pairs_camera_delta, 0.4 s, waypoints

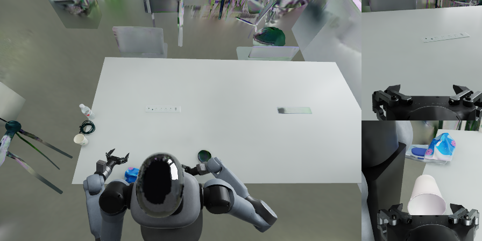R -28 395 1192, -82 40 41, -21 -88 43, 95. L -396 204 1161, 21 -43 88, 96 24 -11, 103. Camera 1274, 2 -44 -90

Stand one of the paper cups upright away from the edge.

R: position x=+0 y=+0 z=-1 rotation rx=+0.1 ry=+0.0 rz=+0.0 grip=-25
